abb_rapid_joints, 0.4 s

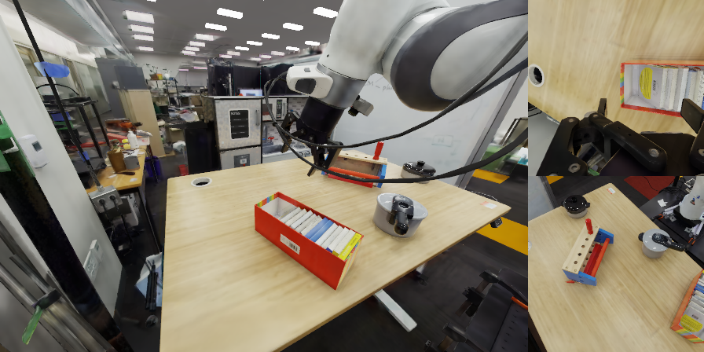R joints 13 8 24 -112 -21 138 -56, 563 361 230, 38 4 -93, -90 -23 -38, 89. Camera 241 647 406, 77 -46 -45, -50 -86 2
MoveAbsJ [12.6,7.6,23.7,-112.2,-21.2,137.8,-56.2], vmax, fine, tool0;
g_MoveTo 88.5;

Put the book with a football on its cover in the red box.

MoveAbsJ [12.3,8.8,24.1,-110.0,-20.0,135.6,-58.4], vmax, fine, tool0;
g_MoveTo 88.6;
